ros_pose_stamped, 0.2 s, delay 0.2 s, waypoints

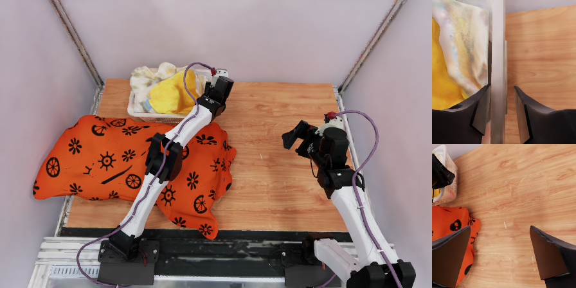R 338 -249 216, 88 14 -44, -6 -91 -41, 88. L 602 40 83, 83 10 -56, 1 -99 -16, 36. Camera -111 28 985, 48 -1 -88, 1 -100 2
right_pose: {position: {x: 0.3382, y: -0.2494, z: 0.2156}, orientation: {x: -0.839, y: 0.132, z: -0.501, w: 0.165}}
right_gripper: {position: 0.0876}
left_pose: {position: {x: 0.6021, y: 0.0396, z: 0.0829}, orientation: {x: -0.881, y: 0.034, z: -0.466, w: 0.073}}
left_gripper: {position: 0.0355}

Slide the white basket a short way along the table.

right_pose: {position: {x: 0.3401, y: -0.2473, z: 0.2156}, orientation: {x: -0.839, y: 0.132, z: -0.501, w: 0.164}}
left_pose: {position: {x: 0.5921, y: 0.0395, z: 0.1329}, orientation: {x: -0.882, y: 0.036, z: -0.465, w: 0.074}}
left_gripper: {position: 0.0469}
